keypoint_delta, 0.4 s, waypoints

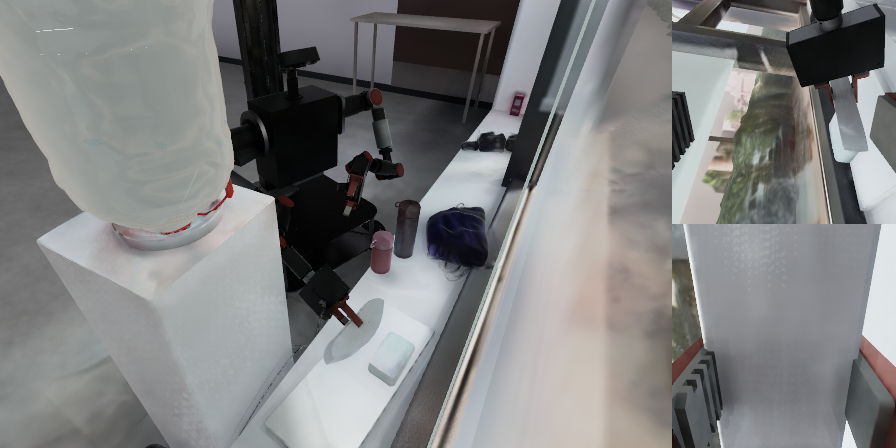R 46 761 580, 69 47 -54, -38 88 29, 36. L 39 611 913, -25 4 -97, -13 99 7, 69. Camera 1239, 0 60 80, 100 0 0

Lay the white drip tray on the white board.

R499528499492518505508482494 L500500500499505500501496500
